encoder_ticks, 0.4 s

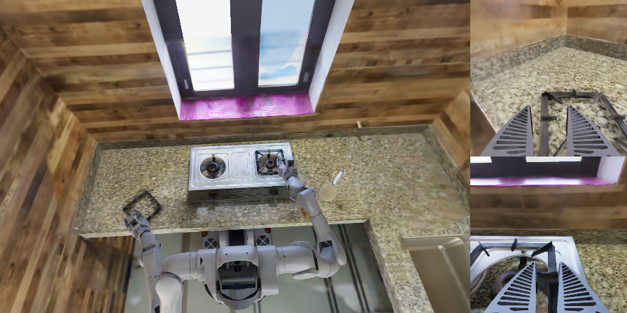R joints -88 -41 2 -124 63 -50 -33, 634 -307 173, 86 0 -51, 0 -100 0, 38. L joints 125 8 -31 -131 -40 34 30, 366 599 74, 64 58 -50, 67 -74 0, 61. Camera -154 -4 1446, 54 -1 -84, -5 -100 -2
1049,1580,2066,637,2764,1482,1673,38,3472,2139,1691,552,1590,2430,2392,61

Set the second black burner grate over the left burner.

1044,1580,2060,647,2747,1497,1687,0,3450,2142,1702,598,1605,2407,2382,62
